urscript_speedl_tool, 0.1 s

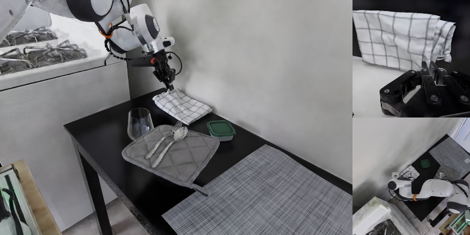R -19 447 924, 36 93 -6, -65 30 70, 9. Camera 510, 1 55 84, 100 -2 0

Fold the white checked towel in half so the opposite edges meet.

speedl(in_tool([-0.013, -0.094, -0.069, -0.33, 0.01, 0.08]), a=5)
rq_move(255)
